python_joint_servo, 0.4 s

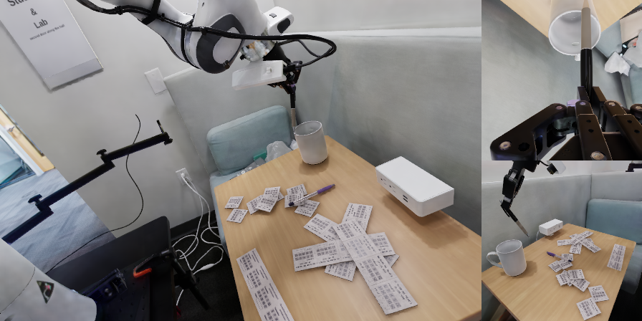R joints 5 27 17 -115 10 172 -32, 673 272 271, 40 32 -86, -62 79 1, 10. Camera 379 -370 503, 11 87 -49, 87 -32 -37
arm.servo_j([0.089, 0.474, 0.298, -2.000, 0.177, 2.996, -0.550])
arm.gripper.move(0.010)

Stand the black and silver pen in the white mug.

arm.servo_j([-0.205, 0.671, 0.658, -1.975, 0.200, 3.291, -0.793])
arm.gripper.move(0.000)
